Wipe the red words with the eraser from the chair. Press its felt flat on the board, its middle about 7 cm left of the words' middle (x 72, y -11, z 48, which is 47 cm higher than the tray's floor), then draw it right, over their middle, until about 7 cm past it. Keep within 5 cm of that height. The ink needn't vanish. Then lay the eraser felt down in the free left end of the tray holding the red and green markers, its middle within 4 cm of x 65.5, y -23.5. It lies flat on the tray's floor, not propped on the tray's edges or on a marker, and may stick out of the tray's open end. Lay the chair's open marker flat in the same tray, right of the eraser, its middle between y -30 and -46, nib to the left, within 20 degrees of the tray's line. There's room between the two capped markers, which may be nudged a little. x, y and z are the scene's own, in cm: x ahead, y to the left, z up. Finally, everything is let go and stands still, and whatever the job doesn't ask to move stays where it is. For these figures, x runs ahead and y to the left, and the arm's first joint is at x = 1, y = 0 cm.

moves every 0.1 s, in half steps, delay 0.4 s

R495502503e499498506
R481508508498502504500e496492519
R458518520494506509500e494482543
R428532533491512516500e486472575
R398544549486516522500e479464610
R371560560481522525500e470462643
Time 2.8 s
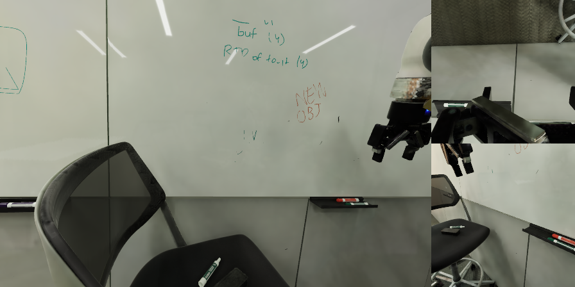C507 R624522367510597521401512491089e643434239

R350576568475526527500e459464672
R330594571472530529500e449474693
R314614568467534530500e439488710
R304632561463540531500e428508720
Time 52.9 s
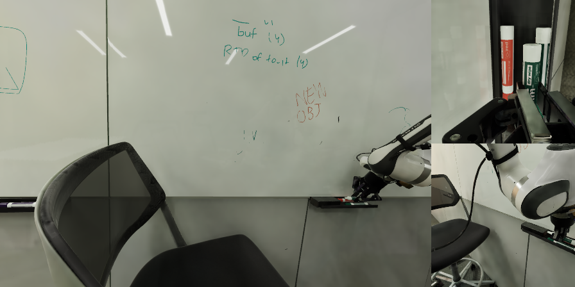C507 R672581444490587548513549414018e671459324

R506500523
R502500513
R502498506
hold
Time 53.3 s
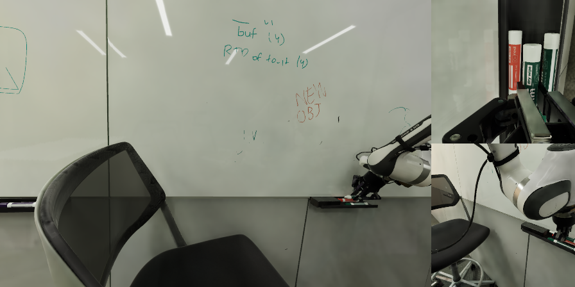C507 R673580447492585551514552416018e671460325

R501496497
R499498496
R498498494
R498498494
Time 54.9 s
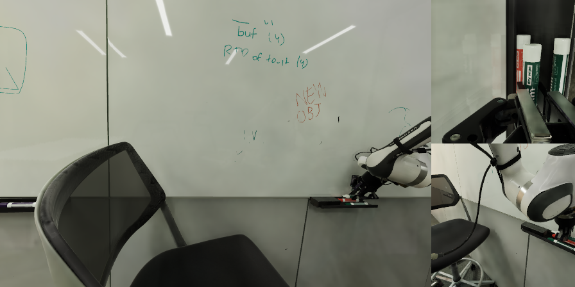C507 R673582449492585552513553416018e671462326

R503510518503500501514
R503506518503500501511
R503506518503500501511
R504510512
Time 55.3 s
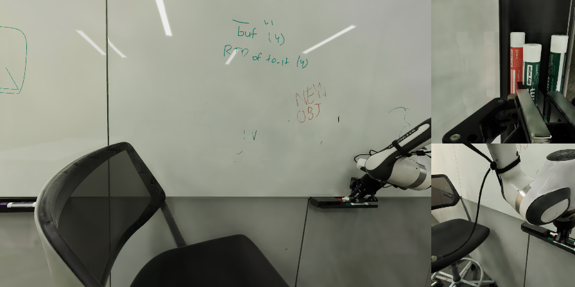C507 R673584448492585552513552416018e671462327

R504498499
R506482491
R509450472
R513420452
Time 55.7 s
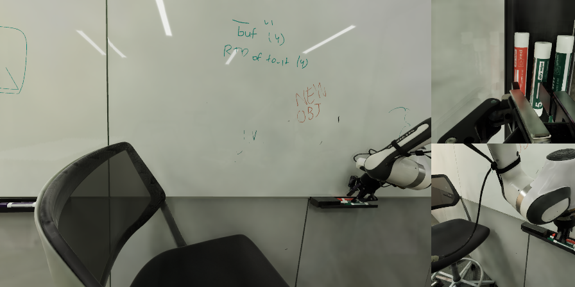C507 R673583450492585552514553416029e671463327

R513398430498500501534
R510390413496500498534
R505402409493498497540
R500420415492496496540
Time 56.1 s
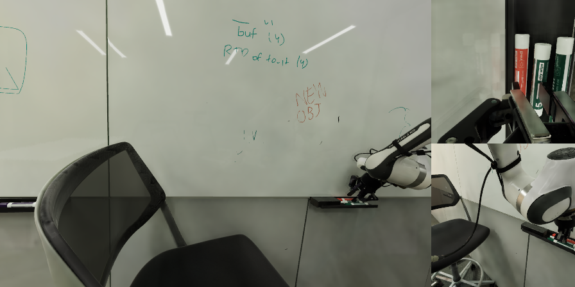C507 R674580449492584554512554417029e672460324

R495450433492496498539
R495476450492496498530
R492492464493498500520
R492498474493498500511
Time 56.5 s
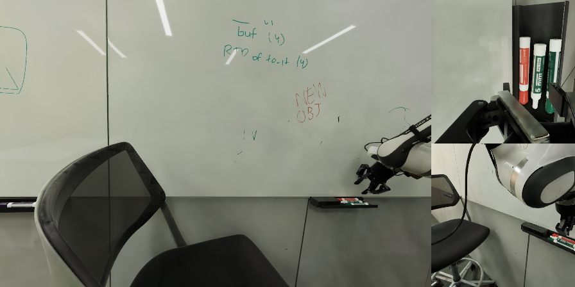C507 R676565442492583555511556418059e673452315

R494498480
R496496483
R497492485
R498492490
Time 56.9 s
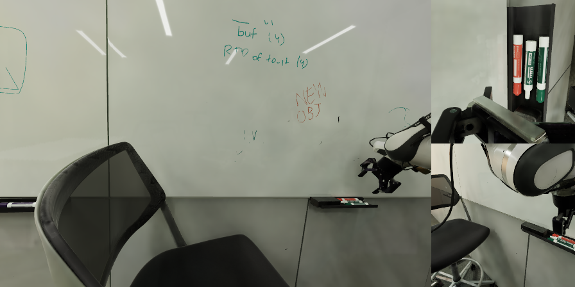C507 R676562438493584554512555417089e672447310

R500496493
hold
hold
hold
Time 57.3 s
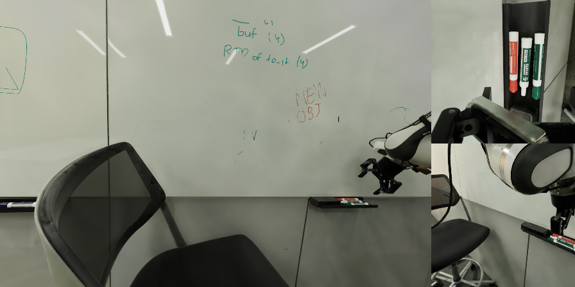C507 R675562436492585552512553416089e671447309

hold
R501502504
R501500504
R501500504
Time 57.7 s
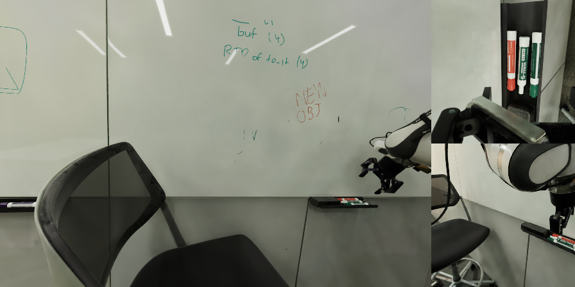C507 R675562435492585552513552416089e670446308

R501500504
R501500504
R501500504
R501500504
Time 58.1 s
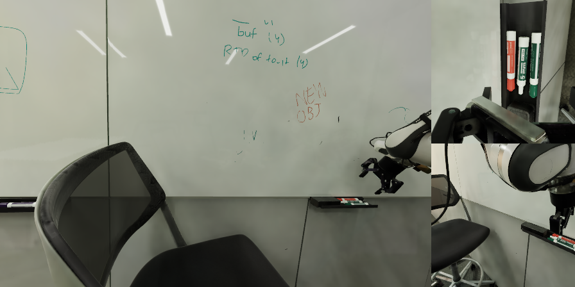C507 R675562435492585552513552416089e670446308

R501500504
R501500504
R501500504
R501500504
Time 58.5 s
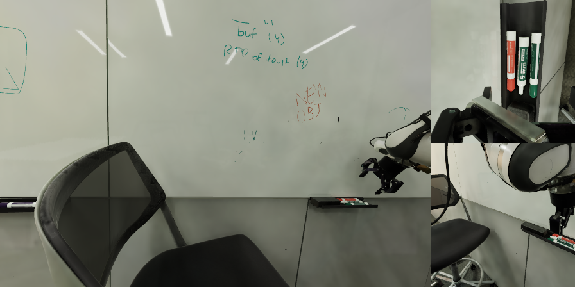C507 R675562435492585552513552416089e670446308

R501502504
R499502503
R499502503
R499502503
